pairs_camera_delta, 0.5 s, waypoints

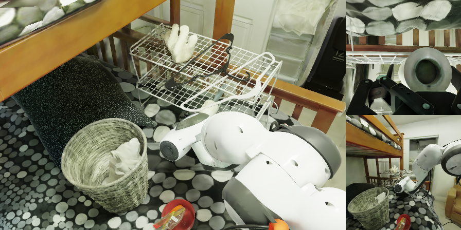R 126 5 1164, 40 -30 87, -90 -31 31, 89. Camera 1000, 0 -71 -70

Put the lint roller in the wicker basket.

position x=+0 y=+0 z=+1 rotation rx=-0.7 ry=-0.2 rz=-0.1
